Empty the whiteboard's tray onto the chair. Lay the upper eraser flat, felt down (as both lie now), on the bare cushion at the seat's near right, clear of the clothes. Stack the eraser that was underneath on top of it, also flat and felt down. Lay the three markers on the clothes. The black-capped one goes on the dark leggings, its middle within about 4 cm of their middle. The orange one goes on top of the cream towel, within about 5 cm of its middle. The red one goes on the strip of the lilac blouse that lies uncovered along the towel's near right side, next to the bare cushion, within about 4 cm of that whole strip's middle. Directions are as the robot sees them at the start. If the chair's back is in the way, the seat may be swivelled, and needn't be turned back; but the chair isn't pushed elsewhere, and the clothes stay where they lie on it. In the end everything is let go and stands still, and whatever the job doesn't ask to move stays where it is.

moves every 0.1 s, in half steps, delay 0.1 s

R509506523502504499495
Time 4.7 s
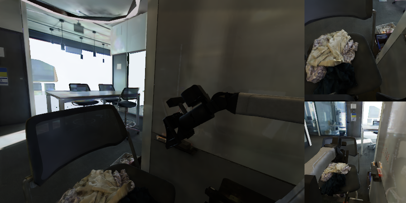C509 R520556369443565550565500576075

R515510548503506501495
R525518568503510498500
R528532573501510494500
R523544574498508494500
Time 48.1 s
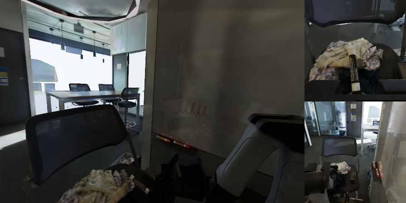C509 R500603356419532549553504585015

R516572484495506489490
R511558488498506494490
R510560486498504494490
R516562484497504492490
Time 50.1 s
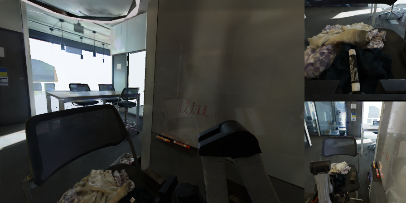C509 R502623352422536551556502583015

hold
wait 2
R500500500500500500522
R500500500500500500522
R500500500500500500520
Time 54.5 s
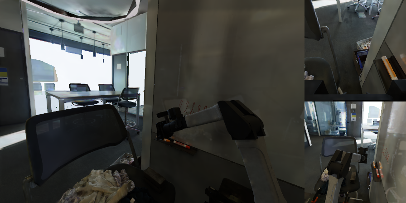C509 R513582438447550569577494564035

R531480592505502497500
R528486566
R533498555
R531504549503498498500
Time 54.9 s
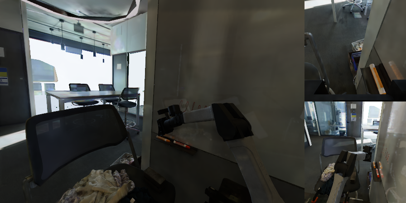C509 R516581450450550571579492561035

R530506547
R529504539
R527502532
R523498530
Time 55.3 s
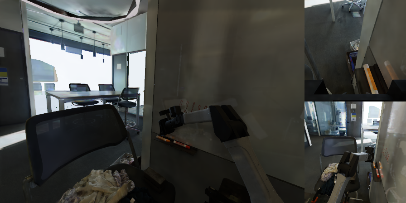C509 R519584455451551571579492561035

R522498529
R524500528
R524500528
R524498528
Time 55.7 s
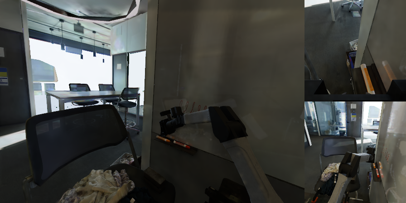C509 R521586457450551570579492561035

R522496526
R521494524
R517492522
R515490519
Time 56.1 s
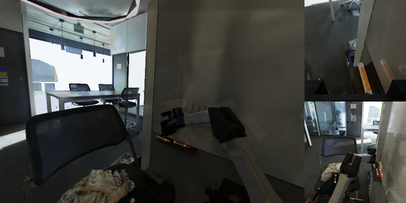C509 R523587459450551570579492561035

R514488517
R511486517
R512486518
R514486517
R513490513
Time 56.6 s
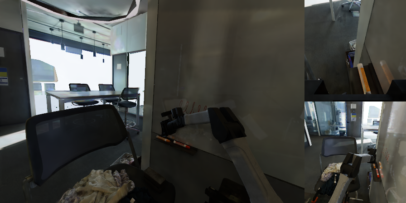C509 R523586460450550570578492562035

R509496506
hold
hold
hold
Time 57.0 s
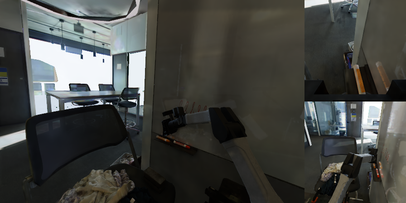C509 R525586461450550571578491562035

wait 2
R497516517501502497500
R494530533502504496500
R496530527502504496500
R499538523501506494500
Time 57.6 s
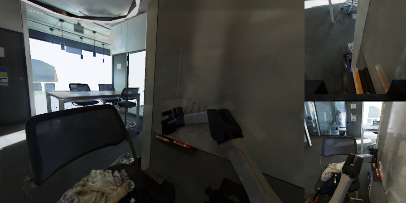C509 R524588464449549571578490562035

R500528524502506496500
R499518527505506497500
R497514521506506498500
R498514518506506498500
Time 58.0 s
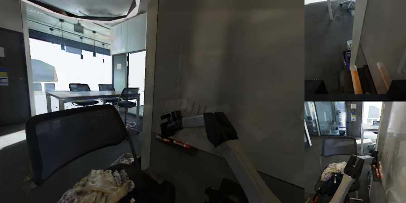C509 R523594467451551571578490561035

R497512514504504499500
R498510511
R497508509
R497508509
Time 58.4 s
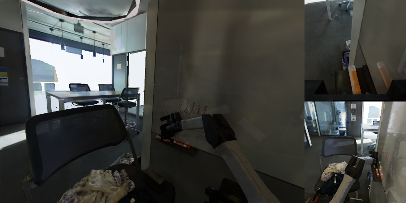C509 R523597469452550572579489561035

R495508511
R497510509
R497508507
R499504506
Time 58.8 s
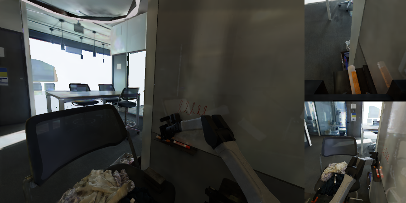C509 R523598470452550572579489560035

R498504504
R498504504
R498504504
R499504503
R499504503
R501504502
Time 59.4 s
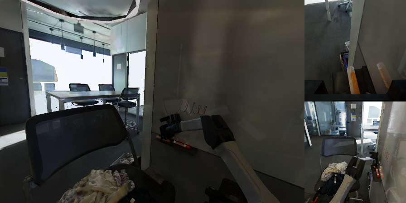C509 R523598471452549573579488560035

R501504502
R503504501
R503504501
R502504499
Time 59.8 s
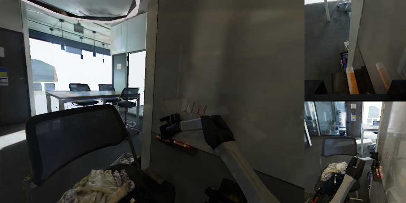C509 R523598471453549573580488559035

R501504497
R502504499499500498465
R502504499499500498465
R499502498500500500480
